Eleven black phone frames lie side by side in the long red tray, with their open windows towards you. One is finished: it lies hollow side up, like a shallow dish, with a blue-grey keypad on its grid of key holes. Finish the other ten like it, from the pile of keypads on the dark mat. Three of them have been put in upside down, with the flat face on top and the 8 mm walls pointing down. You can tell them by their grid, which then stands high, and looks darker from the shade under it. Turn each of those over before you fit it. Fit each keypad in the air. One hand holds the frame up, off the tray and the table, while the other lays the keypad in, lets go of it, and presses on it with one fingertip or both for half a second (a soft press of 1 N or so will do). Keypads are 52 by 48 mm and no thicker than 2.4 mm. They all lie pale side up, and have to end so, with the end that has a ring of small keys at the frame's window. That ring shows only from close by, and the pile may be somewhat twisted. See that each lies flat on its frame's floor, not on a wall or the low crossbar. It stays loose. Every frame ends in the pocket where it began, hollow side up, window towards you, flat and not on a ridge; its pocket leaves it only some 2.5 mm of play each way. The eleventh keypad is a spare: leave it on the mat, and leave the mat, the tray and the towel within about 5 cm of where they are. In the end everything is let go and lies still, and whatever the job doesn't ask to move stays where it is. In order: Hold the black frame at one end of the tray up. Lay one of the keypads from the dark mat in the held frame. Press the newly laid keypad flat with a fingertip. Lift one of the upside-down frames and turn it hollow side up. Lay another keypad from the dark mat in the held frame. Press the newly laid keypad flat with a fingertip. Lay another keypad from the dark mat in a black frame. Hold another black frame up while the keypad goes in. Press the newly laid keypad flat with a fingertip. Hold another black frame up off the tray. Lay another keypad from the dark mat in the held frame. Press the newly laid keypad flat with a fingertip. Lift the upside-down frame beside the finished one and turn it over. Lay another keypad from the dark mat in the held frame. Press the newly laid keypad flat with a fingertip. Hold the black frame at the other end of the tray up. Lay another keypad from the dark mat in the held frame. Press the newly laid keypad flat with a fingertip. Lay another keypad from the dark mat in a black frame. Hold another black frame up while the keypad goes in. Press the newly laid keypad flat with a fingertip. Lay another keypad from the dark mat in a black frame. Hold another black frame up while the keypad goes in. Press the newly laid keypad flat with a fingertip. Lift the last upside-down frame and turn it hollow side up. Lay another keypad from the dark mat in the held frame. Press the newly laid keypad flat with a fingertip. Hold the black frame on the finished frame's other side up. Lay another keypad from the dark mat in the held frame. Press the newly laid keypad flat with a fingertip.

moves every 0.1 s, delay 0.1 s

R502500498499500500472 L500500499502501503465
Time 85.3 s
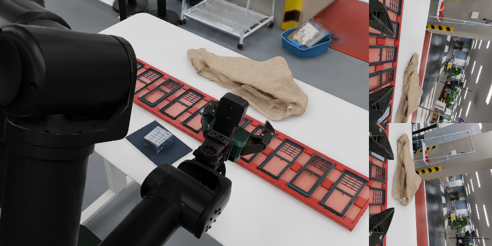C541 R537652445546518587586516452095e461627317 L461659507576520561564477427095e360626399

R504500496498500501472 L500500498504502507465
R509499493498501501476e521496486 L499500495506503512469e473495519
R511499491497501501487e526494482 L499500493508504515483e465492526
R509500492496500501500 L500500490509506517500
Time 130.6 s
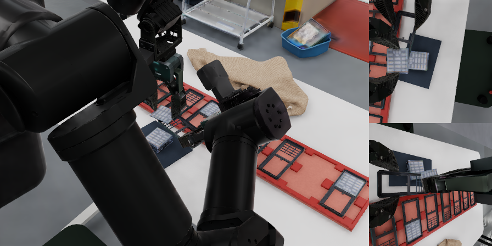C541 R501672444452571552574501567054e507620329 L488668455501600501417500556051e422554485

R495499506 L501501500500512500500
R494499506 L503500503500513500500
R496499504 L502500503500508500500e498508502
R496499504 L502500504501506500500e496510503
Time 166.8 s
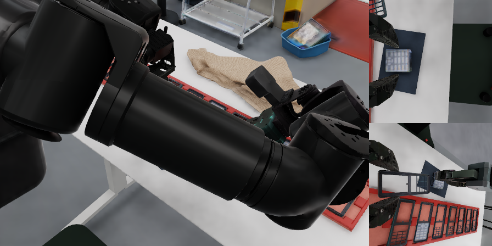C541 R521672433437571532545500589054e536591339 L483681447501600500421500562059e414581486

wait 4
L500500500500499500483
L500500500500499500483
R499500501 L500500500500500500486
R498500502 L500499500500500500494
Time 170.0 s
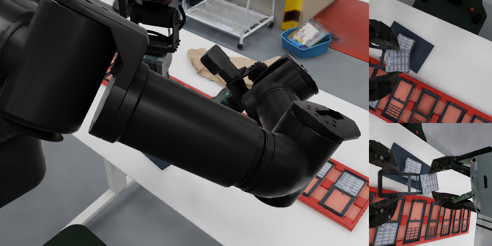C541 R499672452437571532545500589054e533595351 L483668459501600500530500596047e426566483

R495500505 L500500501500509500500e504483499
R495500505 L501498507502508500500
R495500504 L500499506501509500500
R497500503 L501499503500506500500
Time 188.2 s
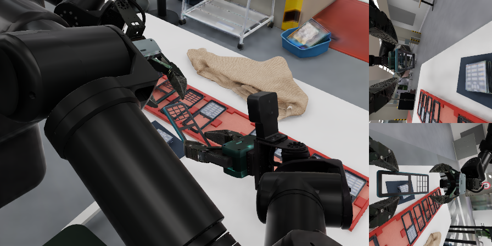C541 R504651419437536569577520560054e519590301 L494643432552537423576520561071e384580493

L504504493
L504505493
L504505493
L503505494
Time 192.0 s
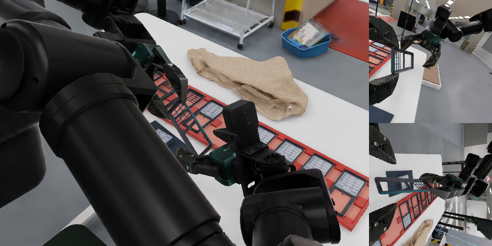C541 R504651419451537579584498554082e517585295 L498644429553537424437577494054e393583491

L499500498477484534490
L497502498474482540490
L497500497474482540490
L497500497479487531490e490498501
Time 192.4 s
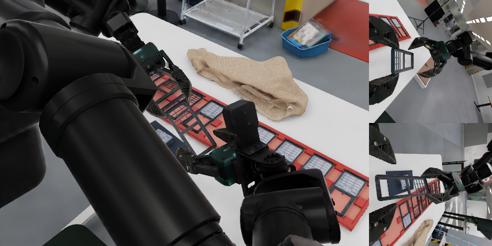C541 R504651419451537579584498554082e517585295 L498644429553537424415525453054e390582492

L497499497485491523490e492501500
L499498498492495512490
L499497497498499502490
L499499498
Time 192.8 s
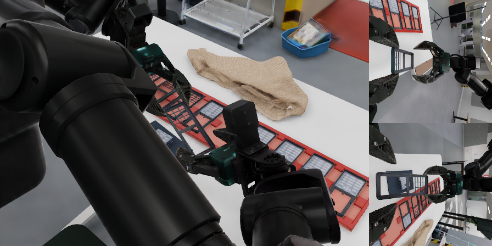C541 R504651419451537579584498554082e517585295 L498644429552538423417502445054e387582492

hold
hold
hold
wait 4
R501500501500500500485 L500500501500500501490
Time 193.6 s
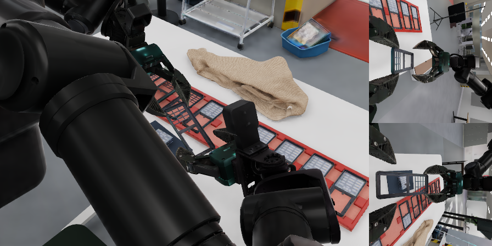C541 R504651419451537579584498554082e517585295 L498644429552538423417502445054e387581492

R501500501500500500485 L500500501501501502490
R501501502500500500488 L501499502502501502490
R501501502500500500495 L502497501503501502490
R502500501
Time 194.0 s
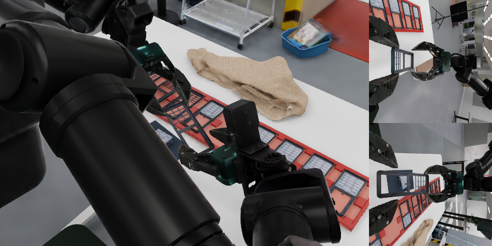C541 R504651419451537579584497554068e517586295 L498644429551541424416501445054e388580492

R501500501 L501498500
R500500501500500500472
R500500501500500500472
R500500500500499500478
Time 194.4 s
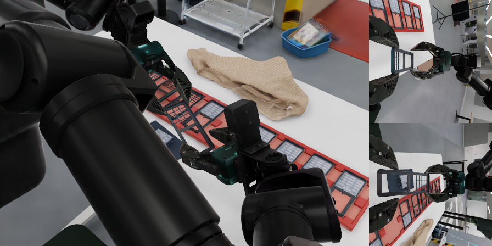C541 R504651419451537579584497554054e517586296 L498644430550541424416501445054e388580493

R500500500500500500487
R500500500500500500487 L499500499500501500515
R500500500500500500487 L499500499500501500515
R501500499 L499499501500500500512
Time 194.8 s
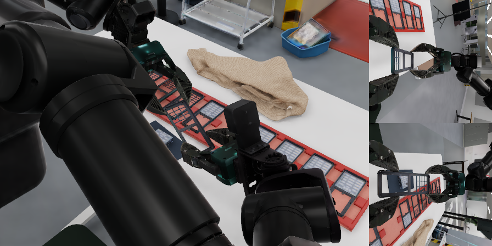C541 R504651419451537579584497554054e517586296 L498644429549541424416501446062e388579493

R501501498 L499499503500500500506
R504504494 L495498510501500501500
R506507491499499500490 L491497516502499502500
R506510494496497497490 L491506516507498507500
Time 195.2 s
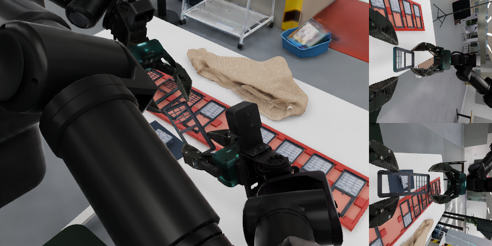C541 R506652417450538578584498554054e517586296 L496643432549543424416501446068e388577493

R505510499495496495490 L492516511511497512500
R503509502496495495490 L495518509514497513500
R501510502495494495490 L494519508514498513500
R502510503495494495490 L494519507514497513500e515488501
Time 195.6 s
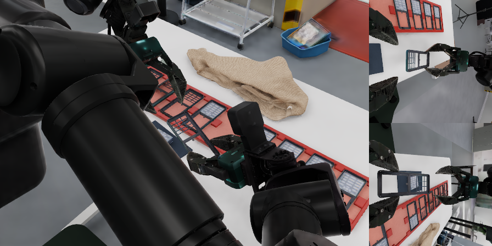C541 R507657417448547571580496560054e518587298 L493651436542564436419495442068e389571494

R502508504496494495490 L494520508514496513500e518491500
R502510504496494496490 L495518506514497512500
R503510504495494496490 L496518507515497512500
R503510504495494496490 L495520508515496513500
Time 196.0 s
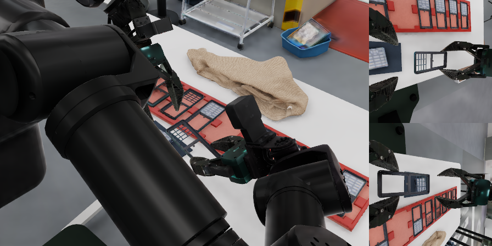C541 R508662418446556563574496568054e520590302 L490661440530583453424492436068e398567494

R503509504496494496490 L494521508515496513500
R502510504496494496490 L495522509515495511500
R502510504495493496490 L495522510515494510500
R502509504495493497490 L494522509515494511500
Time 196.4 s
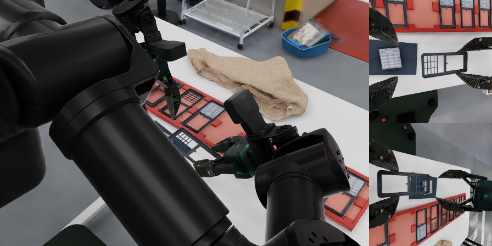C541 R509666419444563553566496575054e521594307 L487670444517595475430494429068e412566490

R503508504496494497490 L495520506514495511500e534516481
R502506503498496498490 L498512502508497506500e521514487
R501505502498497499490 L499510500506497505500
R500506501497497499490 L497511505507497506500
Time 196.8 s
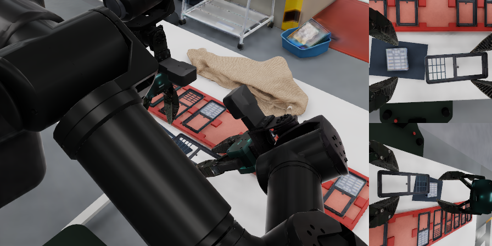C541 R510669419442568546561498579054e522598312 L485676447507599491435498424068e423570484

R500505502498497499490 L499510501506498505500
R500504502498497499490 L498509504506498504500
R500503501 L499506501503499503500
R500502502499498500490 L500506500
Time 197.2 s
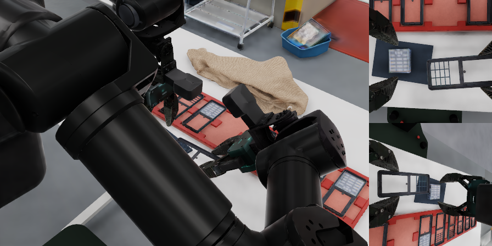C541 R510670420442570542558499581054e523599315 L484679447501600498436499423068e428572480

R500503501499498499490 L499507502501499501500
R501503502499498499490 L499509500
R500503501 L499508499501499501500
L499505501
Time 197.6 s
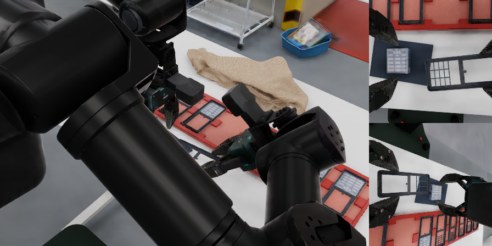C541 R511671420442571539556500583054e523600316 L484682448500600500437500422068e430573479

L499502500e503497498
Le502497499
L501500503
L501500502
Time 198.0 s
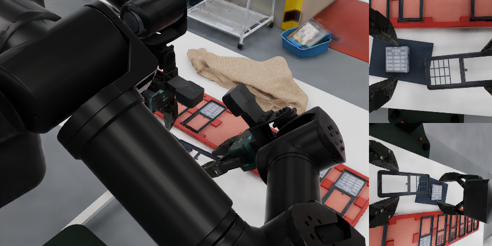C541 R510672420441571539556500583054e523600317 L484683447499600499437499422068e431573478

L501500502
hold
hold
hold
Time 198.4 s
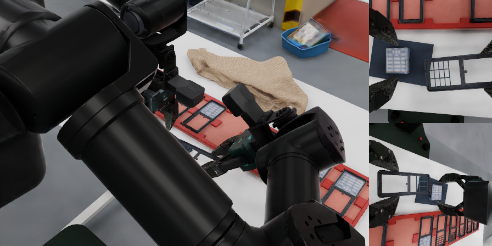C541 R510672420441571539556500583054e523600317 L484682448499600500437499422068e430572478

hold
hold
L500499500
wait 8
L500500500500500500478
L500500500500500500478
L500500500500500500483
L500500500500500500493
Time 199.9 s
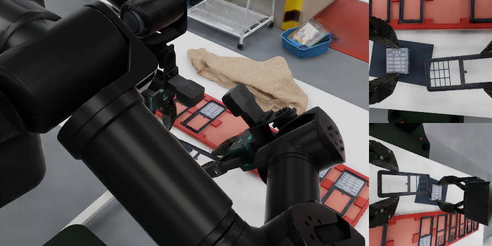C541 R510672420441571539556500583054e523600317 L484682448499600500437499422051e430572478

L500499500500500500495
R499500500 L500498500500500500495
R497500505 L500494500500501500500
R494499510 L500490501500502499506
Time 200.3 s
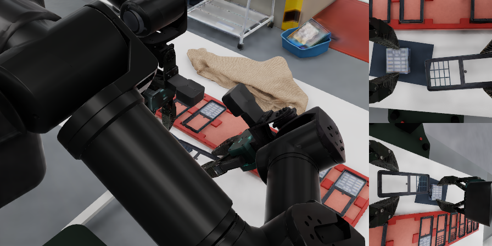C541 R510672421442571539556500583054e523601317 L484681448499600500437499422051e429571479

R491498514 L500486503499507496500
R490499514500501500490 L499484505498512494500
R490499515 L496485508498515492500
R490499515501501500490 L495486508498516492500
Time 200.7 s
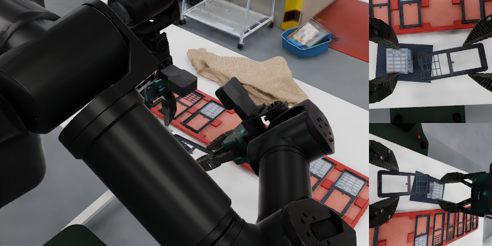C541 R507672426442571540557501582054e522603320 L484675449508600497426503433051e424565484

R490499516 L494488509499517492500
R490500515500501500490 L496488508499517491500
R490499516 L494491508500516491500
R490499515500502500490 L494492508500516491500
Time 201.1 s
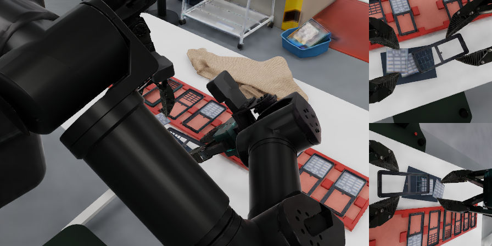C541 R503672432442571541558500581054e521606324 L483670452520598492413514452051e413557490

R490499515 L493495507501517492500
R490499515 L493496510503517493500
R490498516501501500490 L493498509505517498500
R491499515 L494499510506516501500e499490499
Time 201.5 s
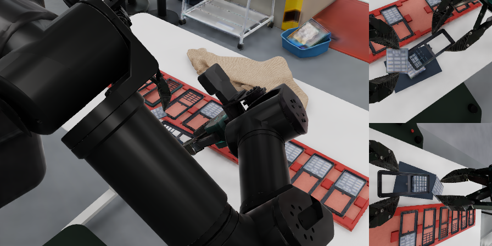C541 R499672438443571542560500580054e521609328 L481668455526596490406523475051e406551492

R490499515500501500490 L496500509507517503500e506490497
R490499515 L495501509507517505500
R490499515500501500490 L496500509507517506500
R491500515500502500490 L497500511507516506500
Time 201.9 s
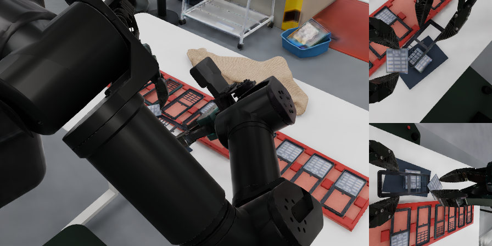C541 R495672444444571543561500579054e519611333 L479668458518598493402518501051e408547491

R490499516 L497501511507517507500
R490499515 L496501510506517507500
R491499515501501500490 L497500511505517507500
R492500515 L496500511504517507500
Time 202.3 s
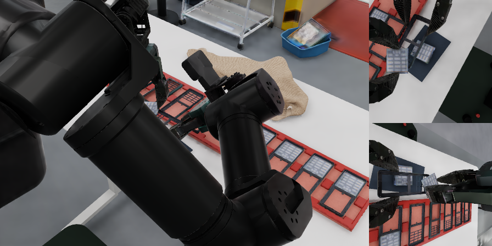C541 R491671450445571544562500578054e518614338 L477668461507600497404507526051e414543488

R490500514500502500490 L497500511504518506500e506501498
R492500514 L497501511503516505500e503504500
R494500509 L499502505501510502500
R496500507 L499502505500508501500
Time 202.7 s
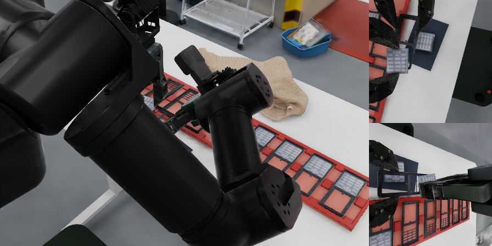C541 R488671455445571545563500577054e517615342 L476668465501600501411500546051e416543487

R496501507 L497502504500509501500
R496500507500501500490 L498501506501509501500
R497500507 L498501504500509501500
R498500504 L500500503500506500500e496505503
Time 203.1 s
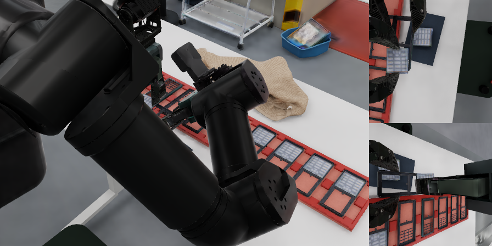C541 R486671458446571545564500577054e516616344 L475668466499600500418499557051e416543487

R497500505 L499501504500505500500e495506504
R498501505 L498502502500507500500
R498500505 L498501502500505500500
hold
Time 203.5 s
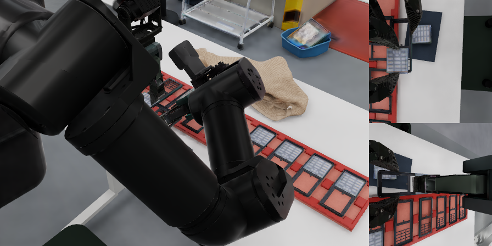C541 R485671460446571545564500577054e516616346 L474668467500600501423499564051e415544488

hold
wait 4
L501503500
L502505500
L502508499500499500500
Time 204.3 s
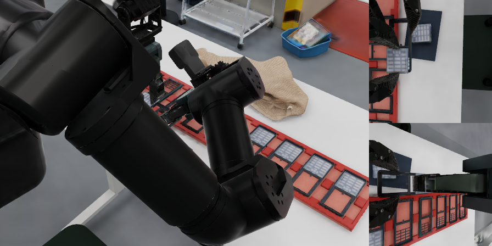C541 R485671460446571545564500577054e516616346 L475669468500600501423500564051e416544488

L501509498
L500507498
L500504498e497508503
L500503499e496507503
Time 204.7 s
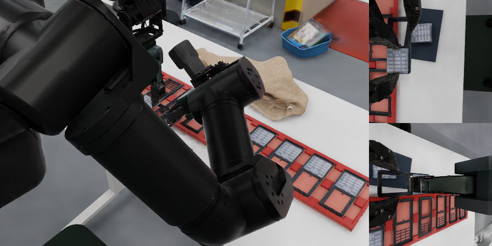C541 R485671460446571545564500577054e516616346 L475671468500600501422499563051e416546488

L500502498
L499501498
L499501498
L499501499
L500501499500500500514
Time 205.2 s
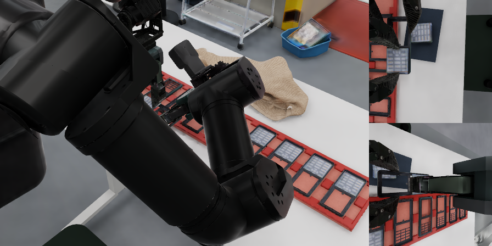C541 R485671460446571545564500577054e516616346 L475671468500600501422500563051e416547488

L500500499500500500507
L500498499500500500505
L500496500
L500497501500500500466
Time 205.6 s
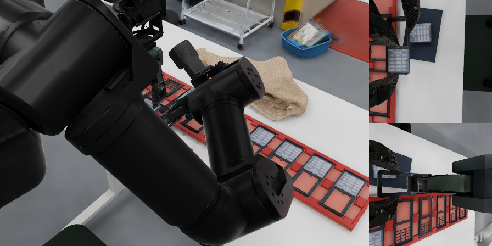C541 R485671460446571545564500577054e516616346 L475671467500600501422500563058e415547488

L501498501500500499466
L500501500500500500473
L501503500500500500489
L501504500
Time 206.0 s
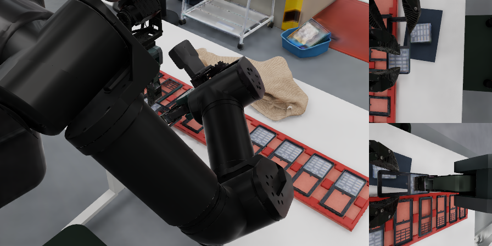C541 R485671460446571545564500577054e516616346 L475671468500600501422500563025e415548488

L500504500
L500502500e497505502
Le497504502
hold
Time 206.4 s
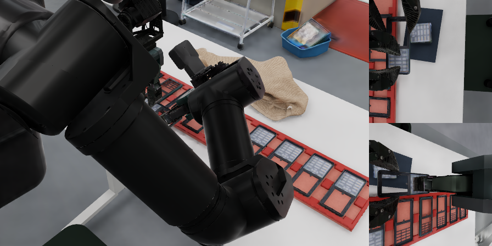C541 R485672460446571545564500577054e516616346 L475672467500600501422500563025e415548488

hold
hold
hold
hold
L499501500
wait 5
L500500500
L500498500
L500494500
L500490500
L501489500
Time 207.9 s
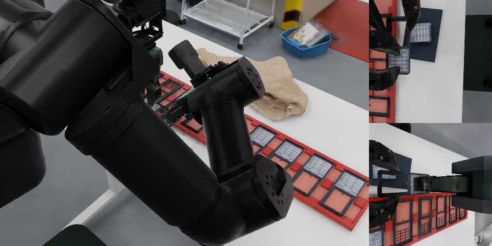C541 R485671460446571545564500577054e516616346 L474671467500600500422499563025e414548489

L503489501
L503491500
L503491500500500499540
L502490500500500499540
